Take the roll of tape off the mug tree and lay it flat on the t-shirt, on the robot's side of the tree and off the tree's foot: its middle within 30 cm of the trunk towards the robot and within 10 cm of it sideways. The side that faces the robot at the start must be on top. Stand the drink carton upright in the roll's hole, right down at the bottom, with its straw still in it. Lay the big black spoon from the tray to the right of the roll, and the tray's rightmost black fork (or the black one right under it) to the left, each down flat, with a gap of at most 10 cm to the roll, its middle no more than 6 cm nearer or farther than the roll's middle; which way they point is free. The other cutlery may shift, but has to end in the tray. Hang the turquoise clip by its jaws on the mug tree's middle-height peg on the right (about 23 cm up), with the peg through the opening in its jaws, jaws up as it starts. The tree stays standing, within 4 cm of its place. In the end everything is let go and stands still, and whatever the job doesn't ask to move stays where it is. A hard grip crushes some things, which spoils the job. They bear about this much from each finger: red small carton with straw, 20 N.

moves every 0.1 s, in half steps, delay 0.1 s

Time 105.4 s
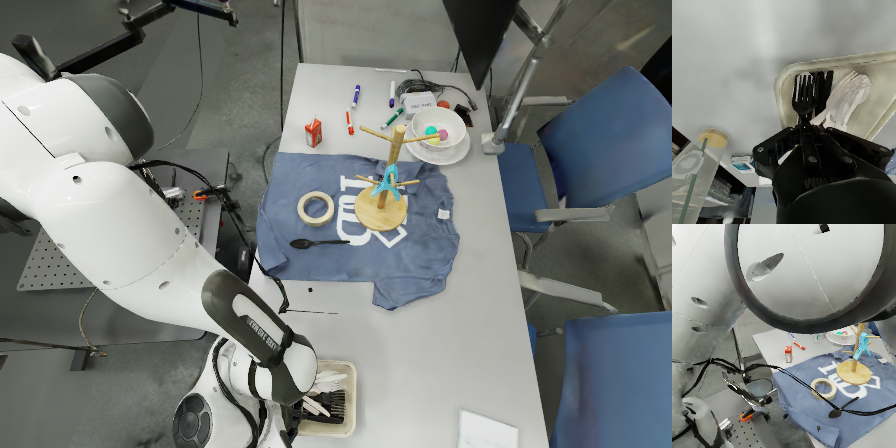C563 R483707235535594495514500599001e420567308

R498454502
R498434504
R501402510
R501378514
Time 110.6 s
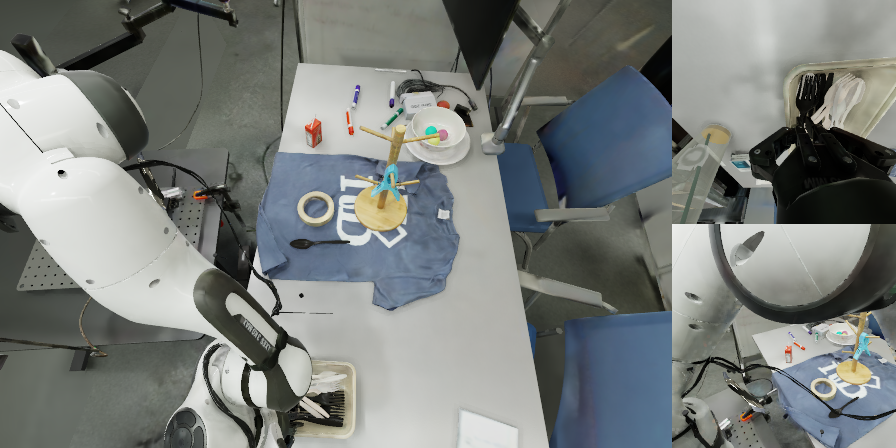C563 R481704233533594498509499600013e419565308

hold
hold
hold
hold
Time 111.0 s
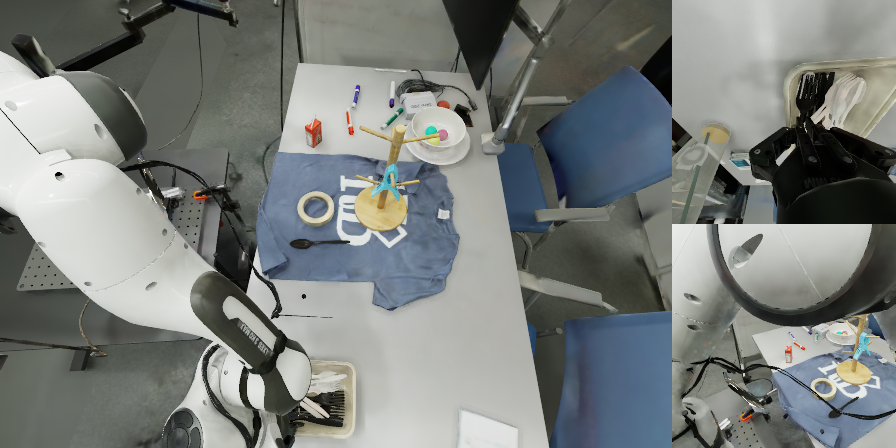C563 R482704233534594498508499600013e419565308

hold
R500504500
R498508500
R498512500
R498516500
R498518498
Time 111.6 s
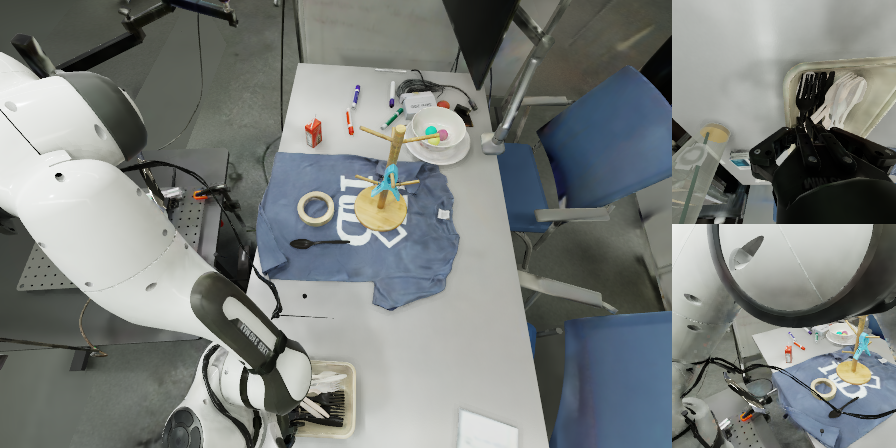C563 R482705233535594498508499600013e419566308

R498520498
R500516498
R502510496
R502506496
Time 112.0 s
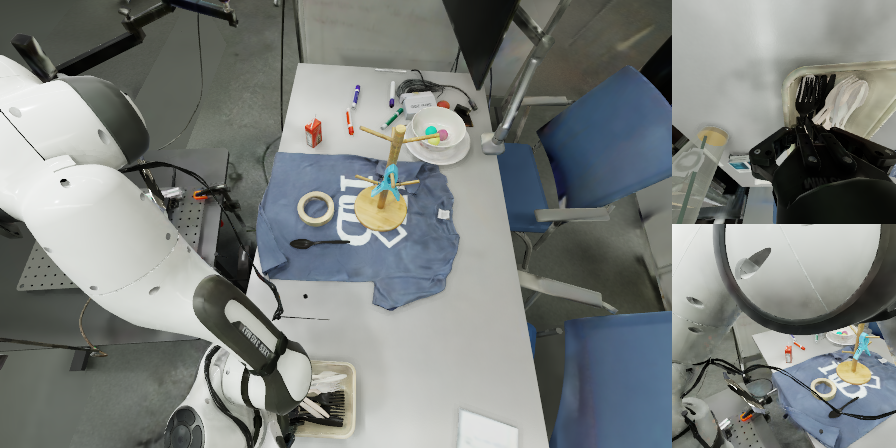C563 R481707234535594498508499600013e419567307

R502504496
R500504496
R500504496
R500504498
R500504498
